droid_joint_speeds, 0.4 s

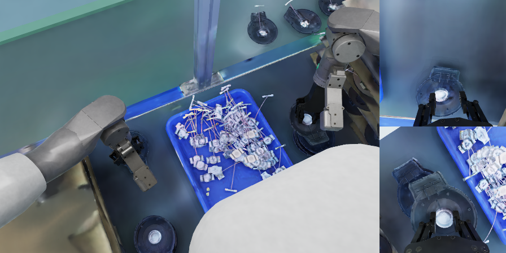R joints 94 68 -127 -94 -6 -40 59, 284 -343 107, -27 14 -95, 47 88 0, 29. L joints -84 33 116 -91 14 -14 -60, 394 136 63, 0 -1 -100, -23 97 -1, 40. Camera 113 81 895, 33 -14 -93, -40 -92 0

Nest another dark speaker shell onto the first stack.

[0.01, 0.09, 0.00, 0.04, -0.27, -0.35, -0.07, 0.80, 0.04, -0.17, -0.04, 0.37, -0.07, -0.16, -0.01, 0.44]
